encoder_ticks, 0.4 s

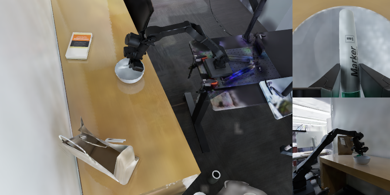R joints 1 135 128 -54 1 0, 574 5 100, 49 0 -87, 0 -100 0, 16. Camera 635 843 1075, -10 -53 -84, -98 18 0
2055,3579,3508,1433,2054,2053,16

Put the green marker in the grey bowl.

2056,3577,3443,1497,2058,2056,0
